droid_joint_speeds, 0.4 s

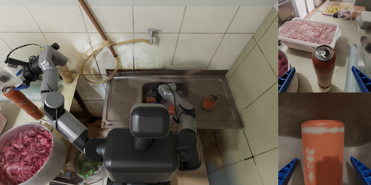R joints -68 -27 55 -36 104 -53 -1, 564 -123 38, 28 26 -92, 90 25 35, 100. L joints -112 78 -96 -47 46 106 6, 350 687 548, -27 86 -42, 95 30 1, 101. Camera -190 9 1264, 55 0 -84, 0 -100 0

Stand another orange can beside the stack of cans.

[0.00, 0.01, -0.01, 0.01, -0.01, 0.00, -0.02, 0.41, 0.00, 0.00, 0.00, 0.00, 0.00, 0.00, 0.00, 0.00]
